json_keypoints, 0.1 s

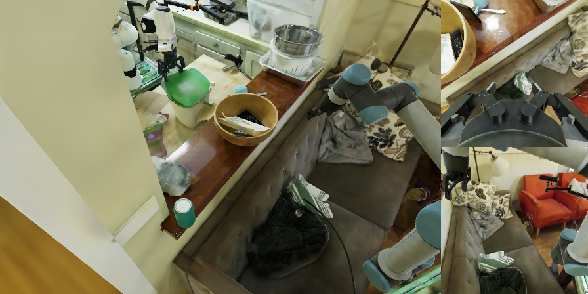R 563 152 910, 32 -1 -95, -6 -100 -1, 85. Camera -43 844 1726, 58 -24 -78, -38 -92 0
{"arm": {"points": [525.1, 152.4, 1024.0, 566.3, 203.9, 910.8, 559.5, 99.2, 909.4]}}

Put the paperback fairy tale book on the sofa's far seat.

{"arm": {"points": [567.0, 248.9, 1055.3, 606.1, 307.5, 945.0, 623.8, 204.1, 946.2]}}
